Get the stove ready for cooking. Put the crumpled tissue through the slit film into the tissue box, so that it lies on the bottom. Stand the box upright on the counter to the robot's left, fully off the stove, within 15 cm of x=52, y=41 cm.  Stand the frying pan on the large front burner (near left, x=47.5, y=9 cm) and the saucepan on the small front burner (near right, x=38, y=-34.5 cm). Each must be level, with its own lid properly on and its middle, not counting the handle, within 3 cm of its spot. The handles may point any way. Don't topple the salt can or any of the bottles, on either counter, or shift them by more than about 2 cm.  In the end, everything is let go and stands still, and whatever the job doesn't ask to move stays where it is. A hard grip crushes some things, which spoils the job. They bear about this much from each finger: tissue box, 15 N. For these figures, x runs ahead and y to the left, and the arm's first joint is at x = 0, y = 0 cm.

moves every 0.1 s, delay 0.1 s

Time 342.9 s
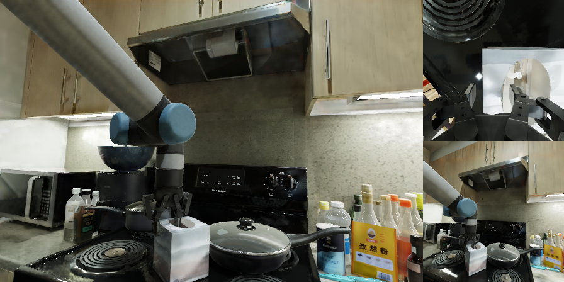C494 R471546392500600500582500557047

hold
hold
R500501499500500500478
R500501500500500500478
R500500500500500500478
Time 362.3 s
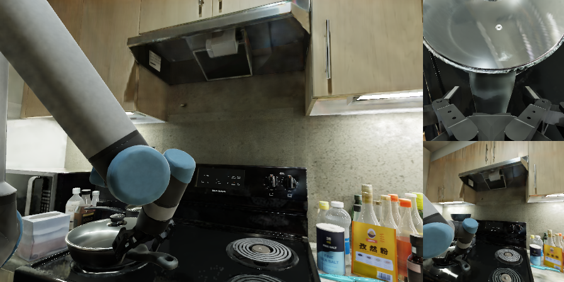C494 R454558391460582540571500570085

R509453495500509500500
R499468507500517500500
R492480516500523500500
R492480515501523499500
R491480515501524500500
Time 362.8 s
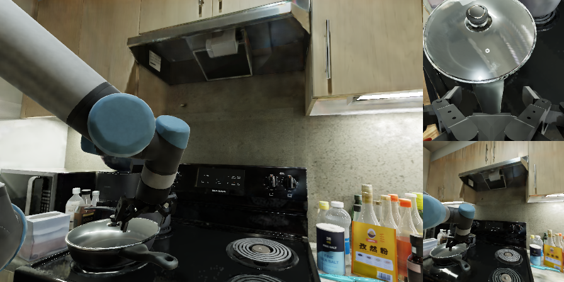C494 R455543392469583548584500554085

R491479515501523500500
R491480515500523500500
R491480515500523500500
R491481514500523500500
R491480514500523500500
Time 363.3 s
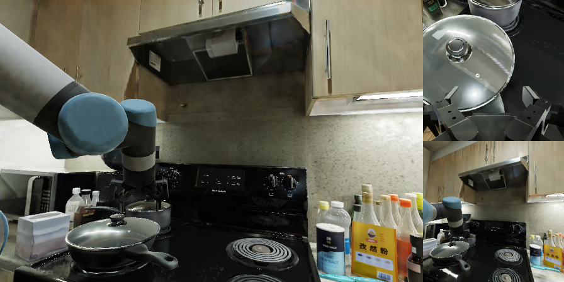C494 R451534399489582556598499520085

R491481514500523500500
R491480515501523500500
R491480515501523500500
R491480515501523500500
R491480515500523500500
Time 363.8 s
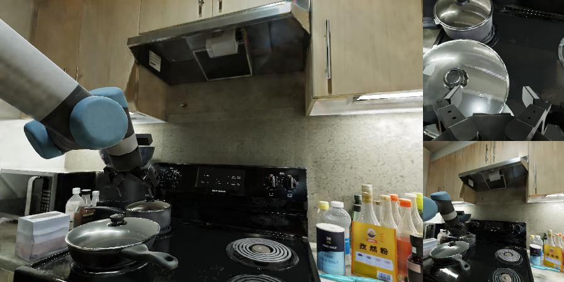C494 R447525405510582557599499483085

R492480515500523500500
R492479515500523500500
R492480515501523500500
R491480515501523500500
R491480514500523500500
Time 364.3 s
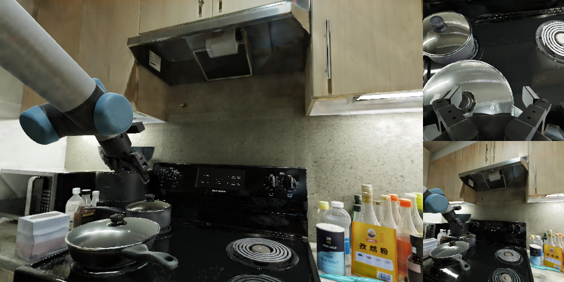C494 R442516412530581550586499449085

R491480514500523500478
R491481514500523500478
R494488509500515500479
R498495504500507500494
hold
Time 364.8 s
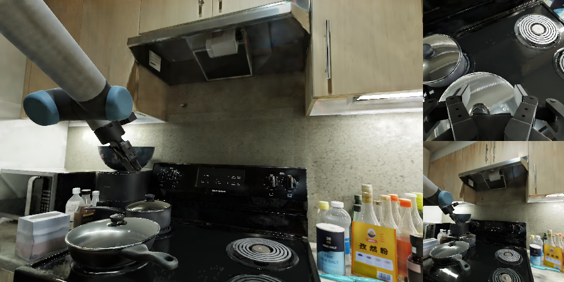C494 R439508417544581538565500424063

hold
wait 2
R499500504
R496500515499503501500
R490500531499507502500
R483502547498510503500
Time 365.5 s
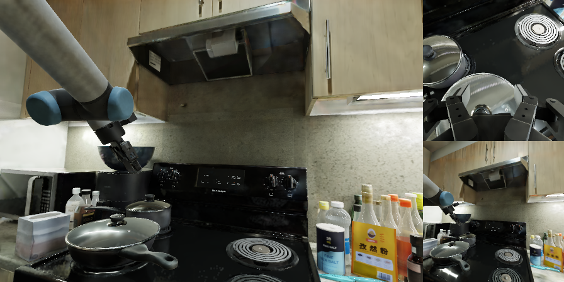C494 R437508422545582536563500422063

R475506558499512503500
R468512566499514502500
R460518569499515501500
R453524569499515499500
R449530564500513498500
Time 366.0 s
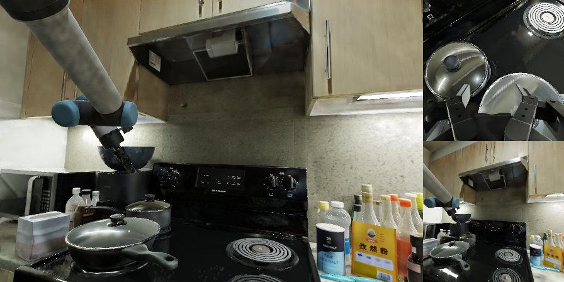C494 R424513448549584525546500411063

R449533555501512497500
R453531544501510497500
R462526532501508497500
R475518519501505498500
R489509508
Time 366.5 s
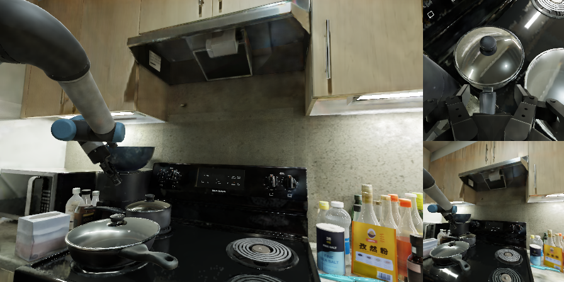C494 R403525469556581518531500405063

R497503502
hold
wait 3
R501510502
R505534505
R510562507
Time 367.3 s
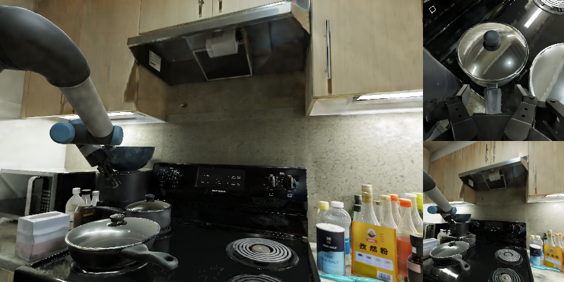C494 R402531471556581517530500404063

R514580505
R515578501
R512556499
R507527498
R503507499
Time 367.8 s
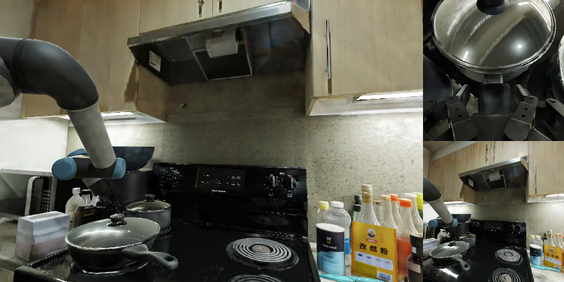C494 R406559473556581518530500405063

R502502499
hold
hold
hold
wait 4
R500499500500500500460
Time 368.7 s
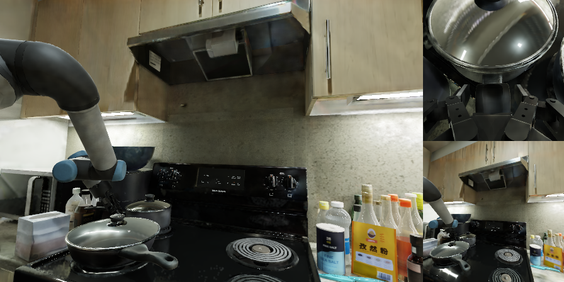C494 R407559473556581517530500404063

R500499500500500500460
R500499500500500500460
R500499500500500500460
R500495500500500500463
R500491500500500500463
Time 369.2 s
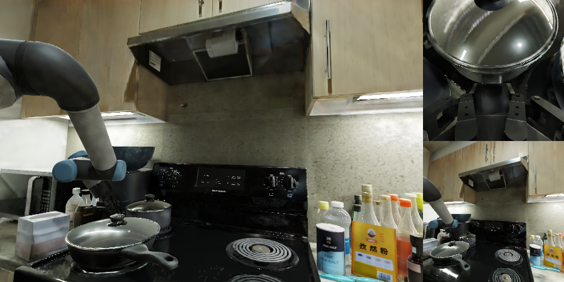C494 R407559472556581517530500404037

R500481500500500500463
R500471501
R500455502
R500445503
R500458503
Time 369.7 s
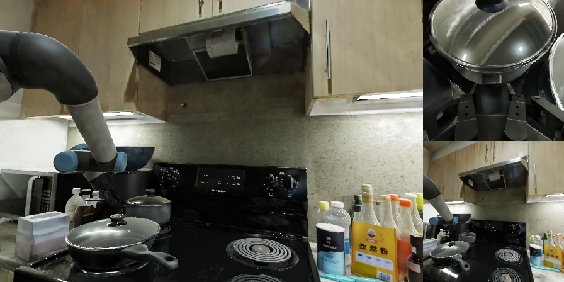C494 R407550472556581516530498404037

R500477502
R500492502
R500493502
R500493502
R500493502
R500495501
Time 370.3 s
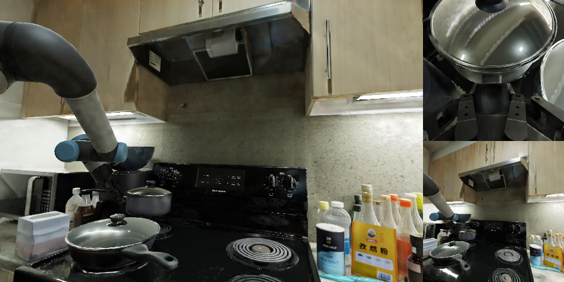C494 R407542472556581516530499404037

R500497501
R500498500
hold
hold
hold
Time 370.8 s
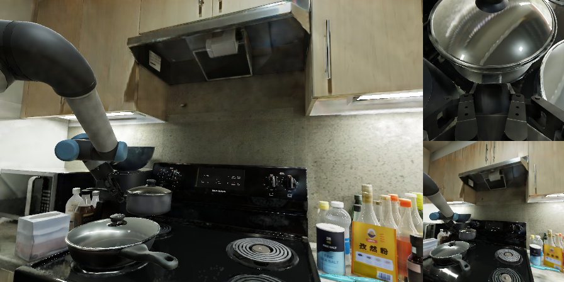C494 R407541472556581517530500404037

hold
R511500497500502500490
R539501489500507500490
R579502473500516499490
R613503454500524499490
R634504433500530498490
R589503451500520499490
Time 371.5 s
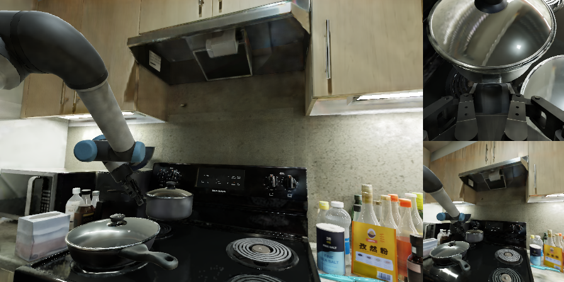C494 R437542461559580505508500400036

R588504438500522498490
R593506419500526499490
R581505428500523499490
R567505426500522499490
R561506417499523498490
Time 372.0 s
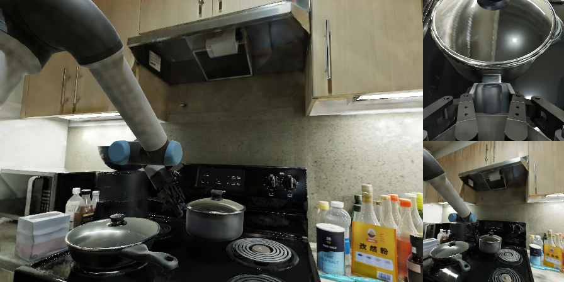C494 R478544431559579483472500404036

R570508394499529498490
R547507415499523498490
R526505445499514499490
R511503475499506500490
R503502494
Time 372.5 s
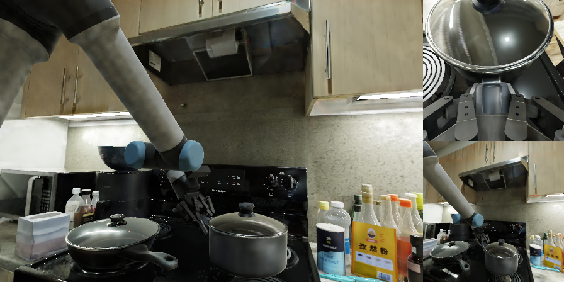C494 R500546397552577463442500418037

hold
hold
R500502499
R500502499
R500502499
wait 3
R503510497
R511529492
R516545486
R515541485
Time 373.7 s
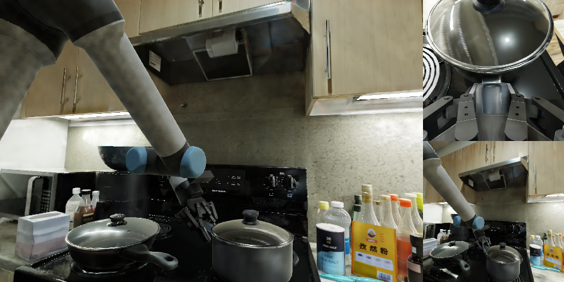C494 R504555394551577463442500419037

R507522491
R502506497
hold
hold
hold
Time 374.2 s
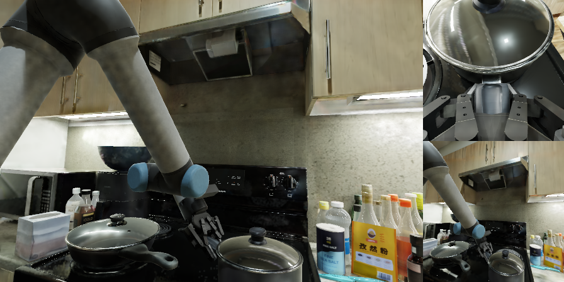C494 R506560392551577463442500419036

hold
R499501500500500500527
R499501500500500500527
R499501500500500500527
R500500500500500500520
R495488504500500500507
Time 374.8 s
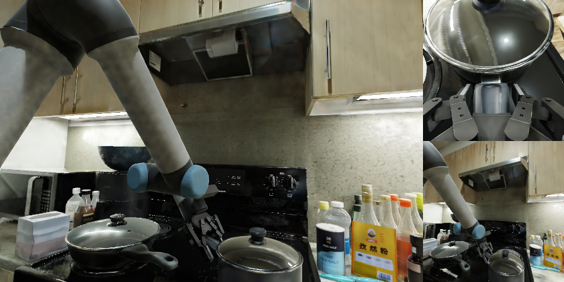C494 R506560392551577463442500419063

R490477508
R483457513
R481446515
R487437511501500499522
R495437505501500500522
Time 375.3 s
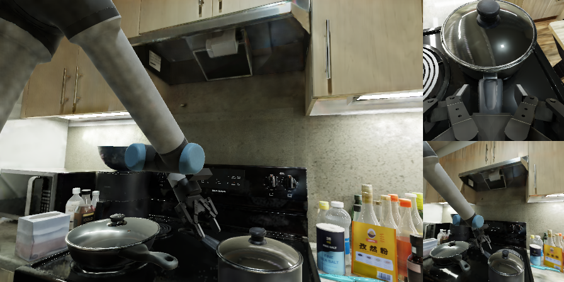C494 R500546396551577462442499419063

R500458501501500500522
R500480501501500500509
R500497501
R501497501
R500497501
R500498501
hold
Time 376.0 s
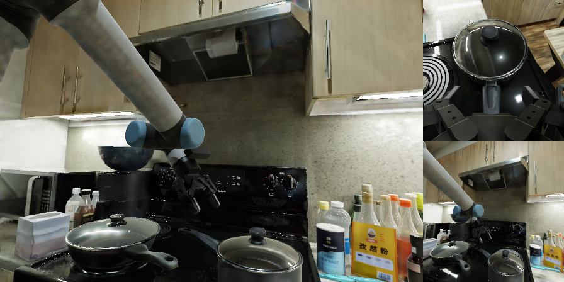C494 R499533396551578463442499419085

hold
hold
hold
hold
hold
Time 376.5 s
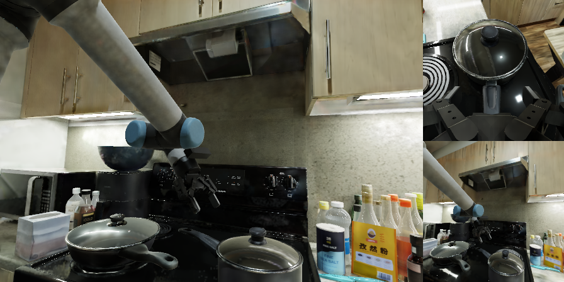C494 R499533397551578463442500419085

hold
hold
hold
hold
hold
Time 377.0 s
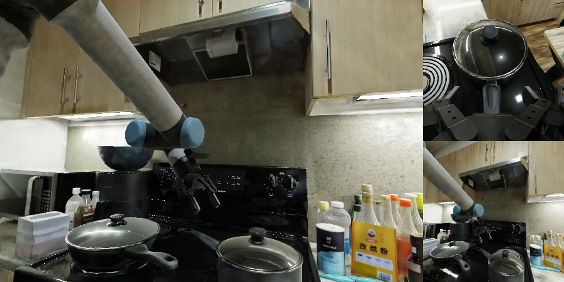C494 R499533397551578463442500419085

hold
hold
hold
hold
hold
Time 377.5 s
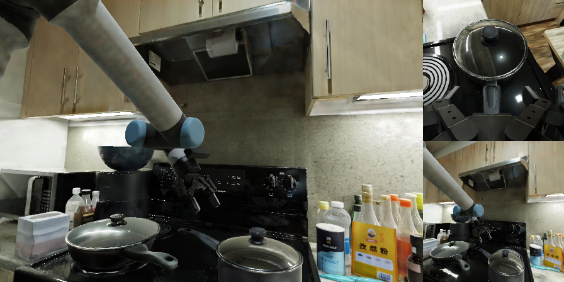C494 R499533397551578463442500419085

done
